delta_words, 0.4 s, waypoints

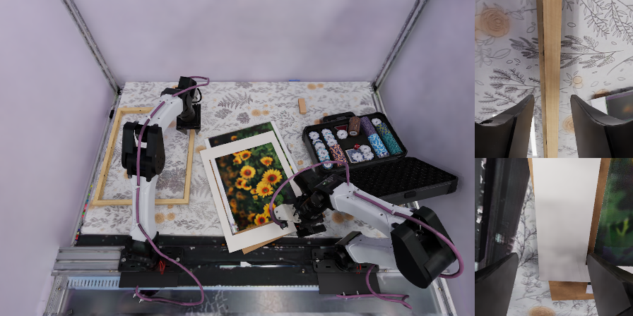R 201 933 295, -31 94 -13, -31 3 95, 74. L -202 917 664, -1 94 34, 100 0 1, 39. Camera 954, -2 86 50, 100 2 0

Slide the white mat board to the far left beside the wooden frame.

R left 1 down 4 away 3 tipaway 2 cw 1 tipleft 1 close 1 L down 18 away 1 tipaway 0 open 1
